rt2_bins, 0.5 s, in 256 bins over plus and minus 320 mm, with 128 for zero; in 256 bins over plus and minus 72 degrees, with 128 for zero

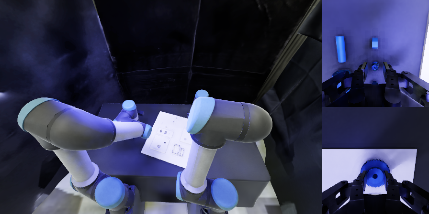R 490 -217 47, -1 0 -100, -33 -95 0, 31. L 430 217 28, 0 0 -100, -32 -95 0, 30. Camera -120 5 932, 65 3 -76, 2 -100 -2

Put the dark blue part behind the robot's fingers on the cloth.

0 128 88 138 128 128 128 255 128 128 128 128 128 128 165
